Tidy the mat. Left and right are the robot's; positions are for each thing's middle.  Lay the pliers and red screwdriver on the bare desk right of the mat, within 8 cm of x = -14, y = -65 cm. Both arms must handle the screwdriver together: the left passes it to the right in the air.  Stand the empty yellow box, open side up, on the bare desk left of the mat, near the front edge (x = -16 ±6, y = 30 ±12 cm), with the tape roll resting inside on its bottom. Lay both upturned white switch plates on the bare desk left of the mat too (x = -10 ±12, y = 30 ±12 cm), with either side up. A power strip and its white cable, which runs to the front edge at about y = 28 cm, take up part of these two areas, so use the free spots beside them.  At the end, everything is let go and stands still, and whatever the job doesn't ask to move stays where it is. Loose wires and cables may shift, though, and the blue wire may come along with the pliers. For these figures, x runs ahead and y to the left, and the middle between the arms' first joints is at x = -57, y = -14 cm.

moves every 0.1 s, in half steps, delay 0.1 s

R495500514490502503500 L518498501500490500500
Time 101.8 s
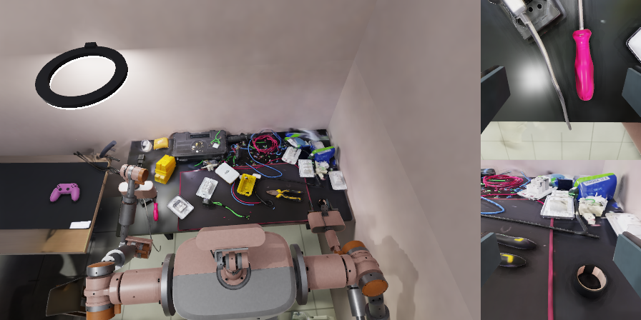C557 R590811394495533594600497506078e609791244 L380813395499600501600501506078e377793334

R494504530479504509500 L536498501500478500500
R486500555463510517494 L568496503500460498492
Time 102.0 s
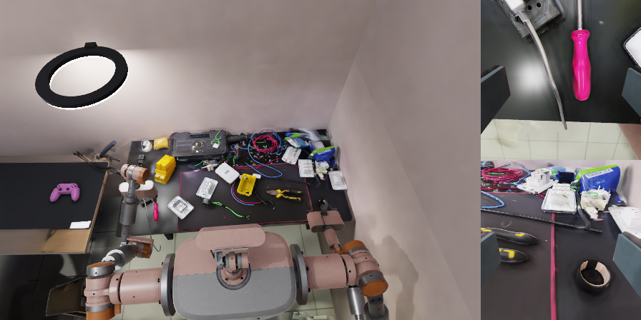C557 R588812396495540591600499506078e607795250 L383813395499600500599501514078e381794335

R479500575448514522494 L594496505500446498492
R474492588444518522494 L610494506500442498494
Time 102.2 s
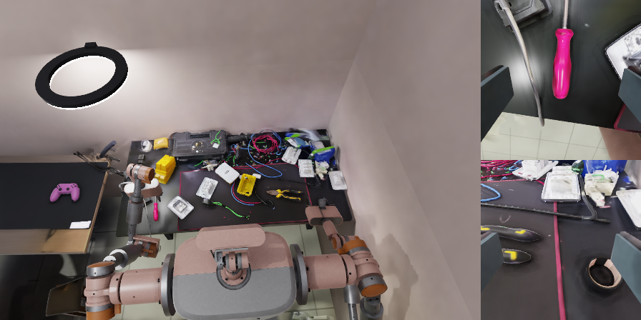C557 R586814402495558581600508500073e600804268 L392812395499600501594500535071e390794336

R471490594440522522500 L618492507500438498495e593494511
R494486562440524520495 L608500506500444498495e572494505
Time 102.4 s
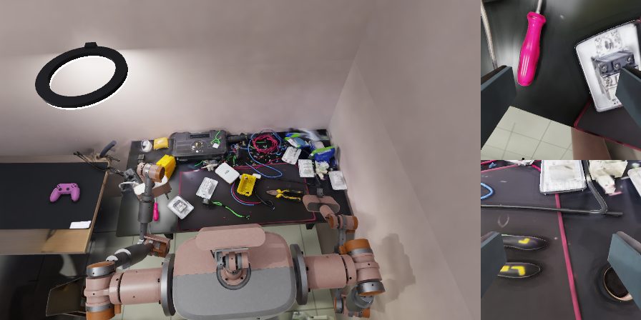C557 R585814411497575567599513489069e592809296 L404811396500600501581500558067e400794337

R518486523443524516500 L594508505500452498500
R544492479441528512500 L562520502500470498500
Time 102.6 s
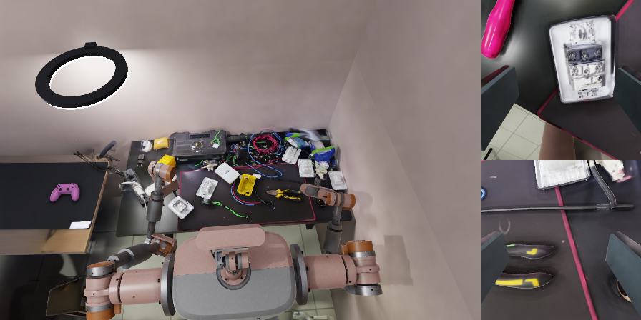C557 R585814413497587549596515478066e588808318 L413812397500600501569499572065e407793337

R561492454439530510500 L534532500498486500500e495510488
R562500448443528508500 L514522499498494500500e466508498
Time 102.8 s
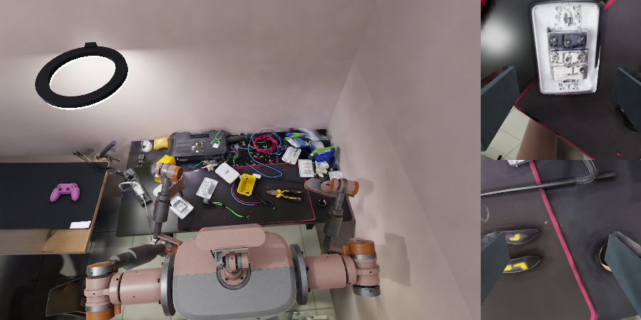C557 R591814407499596528593511465066e589804331 L417815397501600501564499577064e408793336

R560508452448526504500 L504508498
R540520469466518502500
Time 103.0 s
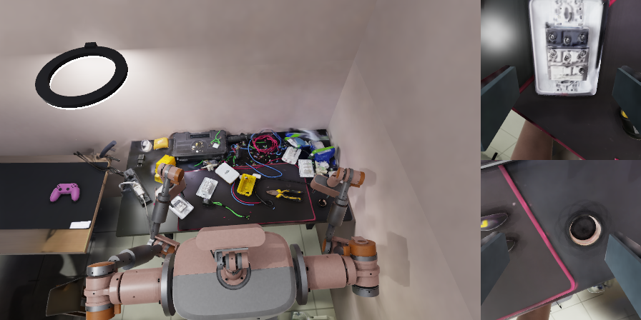C557 R598815402499600508589504454066e593800339 L417816397500600500564500576064e406794336

R521532483482510501500 Le466500506
R506520494492506499500 Le468500506
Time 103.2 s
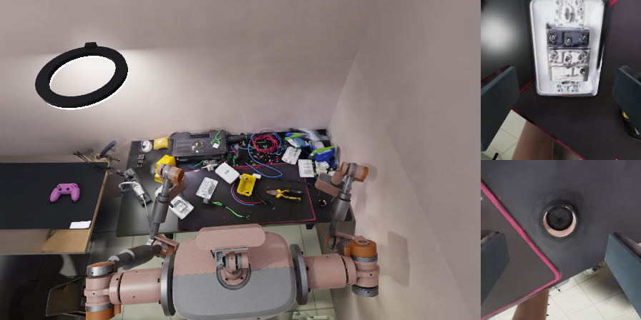C557 R601817400500600502587501451066e595799340 L418816397501600499564500577064e404794336

R500506500
hold
